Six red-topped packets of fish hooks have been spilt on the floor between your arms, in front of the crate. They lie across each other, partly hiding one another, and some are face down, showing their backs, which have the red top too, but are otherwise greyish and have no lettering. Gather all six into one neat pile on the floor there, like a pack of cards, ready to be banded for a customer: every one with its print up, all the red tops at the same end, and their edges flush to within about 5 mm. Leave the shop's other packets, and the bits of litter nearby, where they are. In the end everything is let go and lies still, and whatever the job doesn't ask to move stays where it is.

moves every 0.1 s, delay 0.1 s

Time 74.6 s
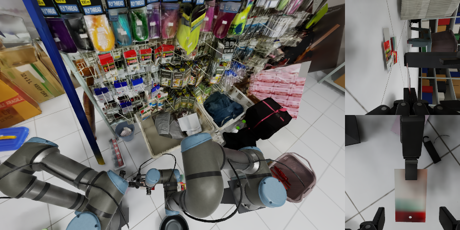C556 R474771278484599496503505600077 L464781278598518500517402496003

R500500500490562498500 L500499500562511500497
R500500500490562497500 L501498500562511499497
R500500501490562497500 L501499500561511499497
R501500500490561498500 L501499500561511499497
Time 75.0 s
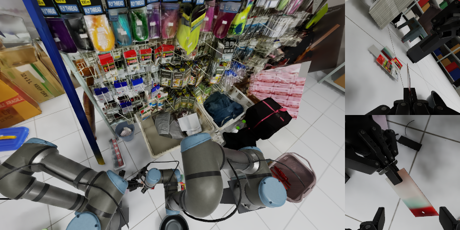C556 R474771278484599496572514568077 L464781278598517499511434426003

R500500500490561498500 L500500500561510500497
R501501500490561498500 L500499500562510500497
R500501500490562497500 L501499500561511500497
R500500500491562498500 L501499500561511500497
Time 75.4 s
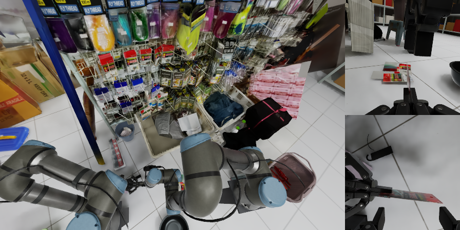C556 R474771278484599496599516496077 L464782278598518500499505400003

R500500500490562497500 L501499500561511499497
R500500500490561498500 L500500500562511499497
R500500501490561498500 L500500500562511500497
R500500501491562498500 L501499500561511500497
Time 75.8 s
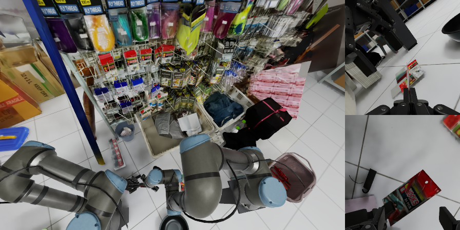C556 R474771278484599496568508427077 L464782278598517499487573433003

R500500500490562497500 L501499500561511500497
R501500500490562497500 L501499500561511499497
R500499500493539498500 L499500500540507500497
R499498500498517500500 L500500500517503500497
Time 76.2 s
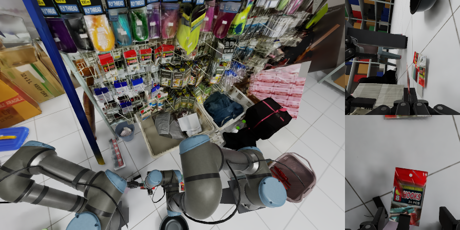C556 R474772278485599496501496400077 L464781279599517500483599500003

R499498500
hold
hold
hold
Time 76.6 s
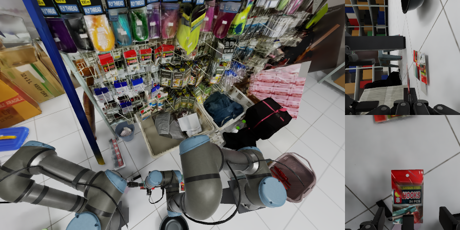C556 R474771278484599497501497400077 L464781279598517500483598500003

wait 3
R497514500
R493541501503501501500
R493553502504501501500
R497537502503501501500
R500512500
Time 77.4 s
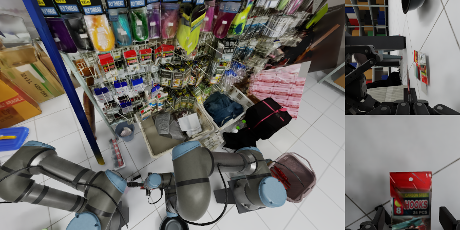C556 R472785279483599500500500400077 L464781279598517500483598500003

R501502499
R502502500
R501502500
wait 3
R501500500500500500489
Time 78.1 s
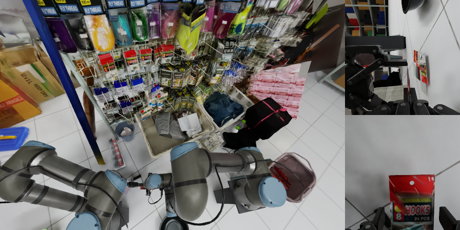C556 R472785279483598500500500400077 L464781279598517500482598500003

R501500500500500500489
R500500500500500500481
R499500500500500500491
R499500500500500500476
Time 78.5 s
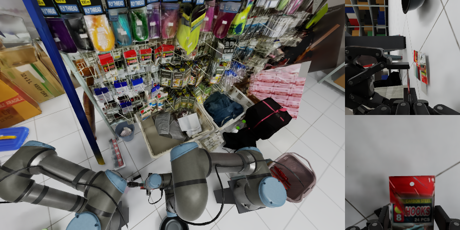C556 R472785279483598500500500400059 L464781279598518500482598500003

R501500500500500500483
R501500500500500500483 L500499500500500500540
R500500500500500500483 L500500500500500500540
L500500500500500500540
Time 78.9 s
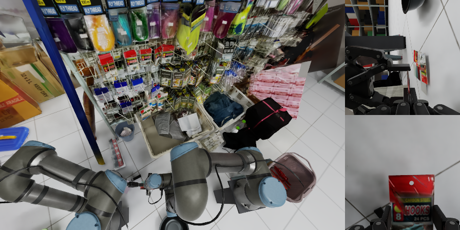C556 R472785279483598500500500400059 L464781279598518500482598500015

R500500500 L500500500500500500528
L500500500500500500516
hold
hold
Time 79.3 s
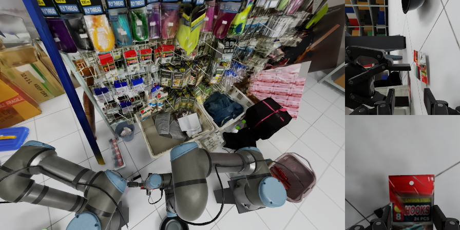C556 R472785279483599500500500400059 L464781279598518500482598500044

hold
R505503500500500499490
R510506500
R515508500500500498490
R515508500500500498490
R515508500
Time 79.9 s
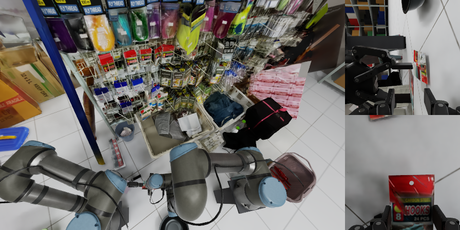C556 R476787279484599500500500400059 L464781279598518500482598500044

R515508500500500498490
R516508500500500497490
R513511501500500496490
R511514501500500495490
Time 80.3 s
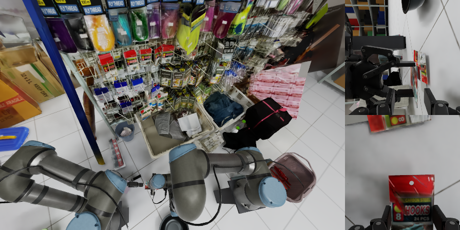C556 R481790279487599500500500400059 L464781279598518500482598500044

R508516501500500495490
R508515501500500494490
R508515502500500494490
R508515502500500494490
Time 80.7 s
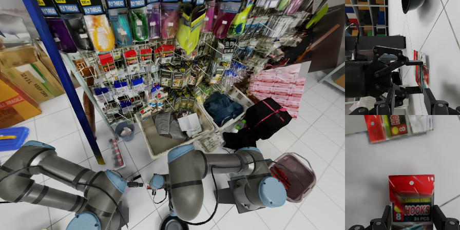C556 R484795280493600501500501400059 L464781279598518500482598500044

R508516502500500495490
R507513501500500496490
R506513501499500497490
R504514501499500497490
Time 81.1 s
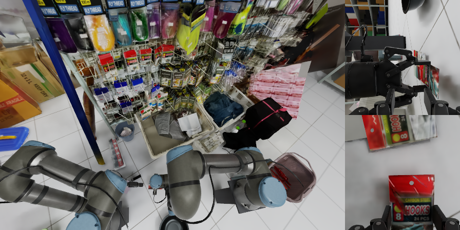C556 R487800280500600500500500400059 L464781279598518500482598500044

R504517501500500497490
R504514500
R503514500
R501514500
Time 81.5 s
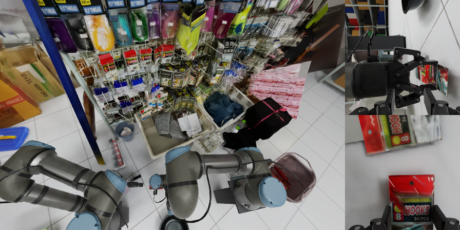C556 R488806281502600500500500400059 L464781279598518500482598500044

R499511500
R500507500
R500502500
hold
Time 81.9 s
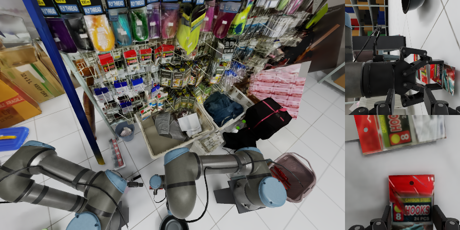C556 R488809281502600500500500400059 L464781279598518500482598500044

R500500500500500499514
R500500500500500499506
R500500500500500499515
R499499500499500500508
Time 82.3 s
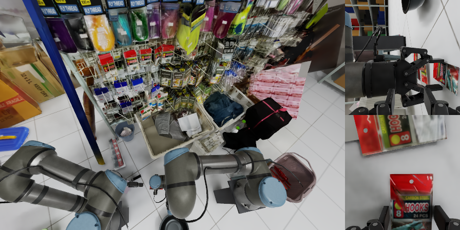C556 R488809281503600501500501400067 L464781279598518500482598500044

R499498500499500500510
R499496500500500500505
R499489500
R500484500
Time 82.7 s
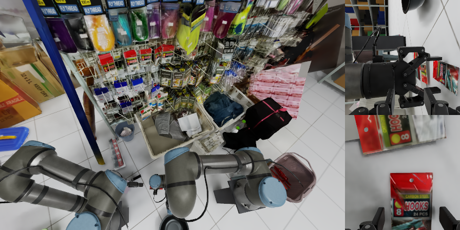C556 R488808281503600500500500400077 L464781279598518500482598500044

R500467500
R501454500
R501464500
R500484500
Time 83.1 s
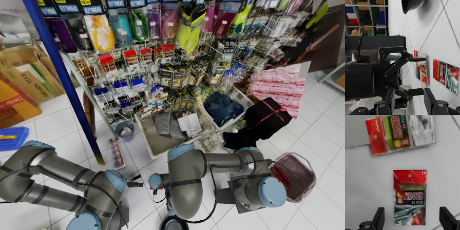C556 R488794281503600500500500400077 L464781279598518500482598500044

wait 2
R501501500
R503501500500497500500
R505502500499494500500
R508502500499489500500
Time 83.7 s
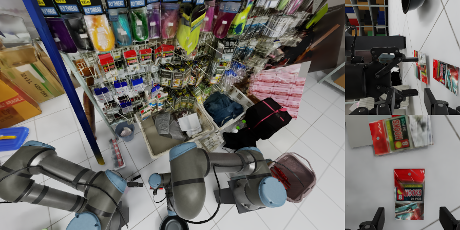C556 R488794281503600500503500400077 L464781279598518500482598500044

R509502500499486500500
R512502501500483500500
R513502501500480500500
R515503502500477499500
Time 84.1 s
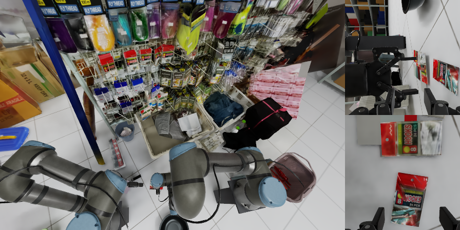C556 R492795281503600500522500403077 L464781279598518500482598500044

R516502502499475500500
R518502502499474500500
R519502502499472500500
R519502502500471500500
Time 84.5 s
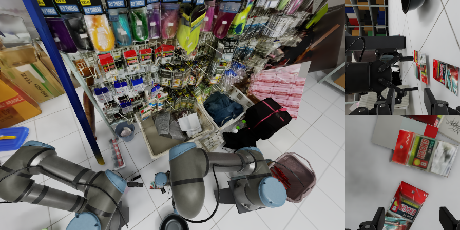C556 R498795282502600500552499415077 L464781279598518500482598500044

R519502501499470500500
R520501501499470500500
R519500501499469500500
R519500502500470500500
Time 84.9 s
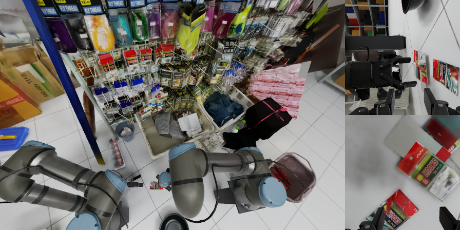C556 R504795282502600500580498440077 L464781279598518500482598500044

R519499502500470500500
R518500502500471500500
R517499502499472501500
R516499501499474501500
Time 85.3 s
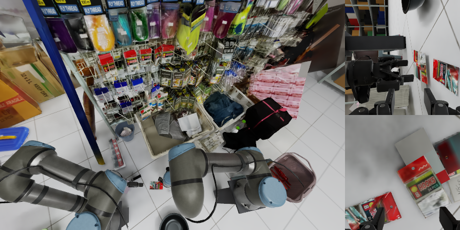C556 R510795283501600501596499473077 L464781279598518500482598500044

R516498501499476501500
R514499501500478500500
R512499501500480500500
R510499501500483500500
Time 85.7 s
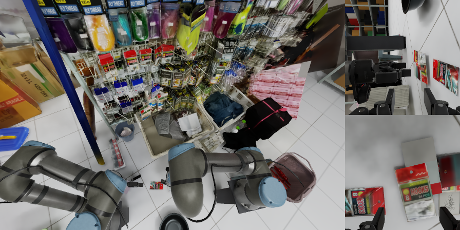C556 R515794283500600500600500501077 L464781279598518500482598500044

R509499500500487500500
R507499500500490500500
R505500500500494500500
R502500500499497500500
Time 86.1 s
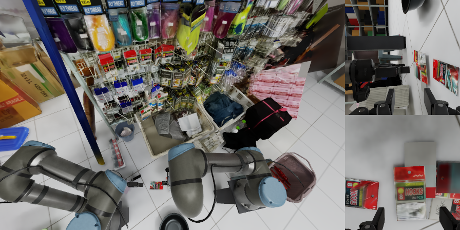C556 R518794283500600501599500515077 L464781279598518500482598500044

hold
hold
hold
hold
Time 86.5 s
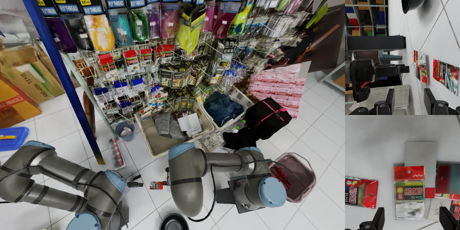C556 R518794283500600500599500515077 L464781279598518500482598500044

R500515495
R502543485499499501500
R504555481498498501500
R505537488
R502511497
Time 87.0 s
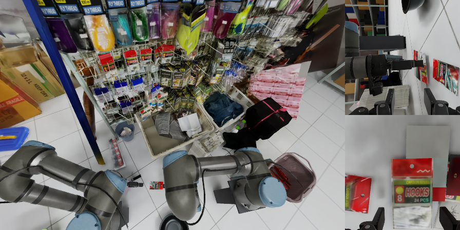C556 R519808278499600498599501517077 L464781279598518500482598500044

hold
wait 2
R500500500500500500491
R500500500500500500491
R500500500500500500486
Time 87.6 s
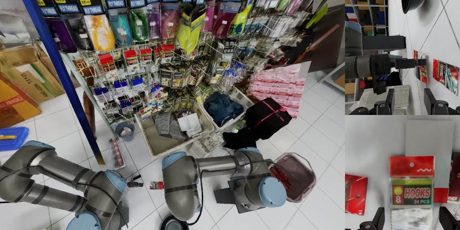C556 R519808278499600498598501517069 L464781279598518500482598500044

R500500500500501500494
R500500500500500500489
R500500500500500500493
R500500500500500500487
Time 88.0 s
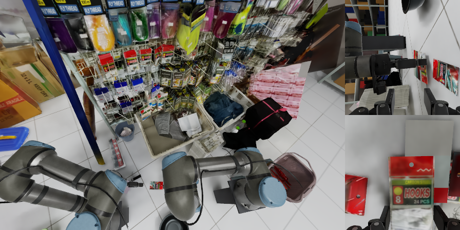C556 R519808278499600498598501517059 L464781279598518500482598500044

R500500500500501500491
R500500500500500500490
R500500500500500500490
hold
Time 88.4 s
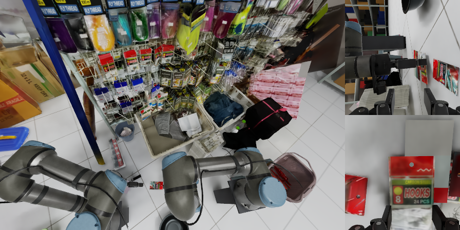C556 R519808278499600498599501517059 L464781279598518500482598500044

R500499500
R500492500
R500486500
R500473500
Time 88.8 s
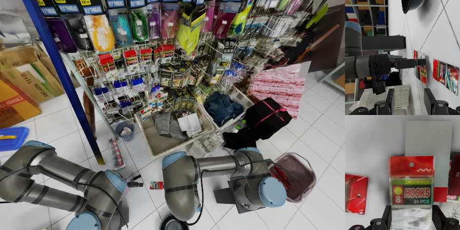C556 R519806278499600498599501517059 L464781279598518500482598500044

R500465500
R500473500
R500488500
R500501500
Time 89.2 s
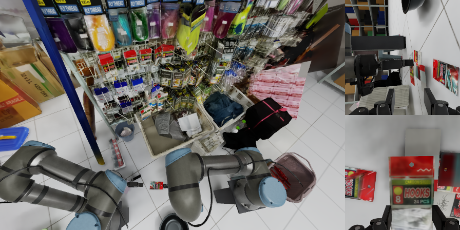C556 R519797278499600498599501517059 L464781279598518500482598500044

hold
R500501500
R499501500500503499490
R496502500500507499490
R492503500500511500490
R489503500500514500490
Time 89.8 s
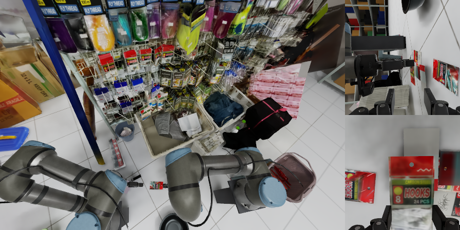C556 R517797278500600498600500510059 L464781279598518500482598500044

R488504501500517500490
R486505501501520499490
R483505501501523500490
R482505501501525499490
